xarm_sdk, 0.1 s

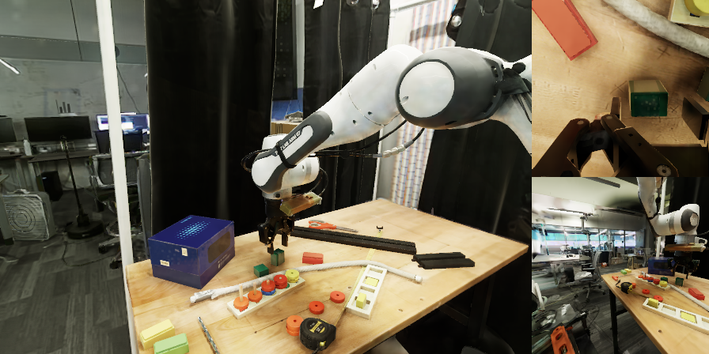R 683 -99 56, -1 0 -100, -1 100 0, 57. Camera 134 472 482, 70 -67 -25, -70 -72 -2
arm.set_servo_cartesian([682.7, -98.6, 55.6, -179.8, -0.7, -179.4])
arm.set_gripper_position(589)

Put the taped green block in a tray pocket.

arm.set_servo_cartesian([686.0, -98.9, 41.8, -179.8, 0.0, -179.3])
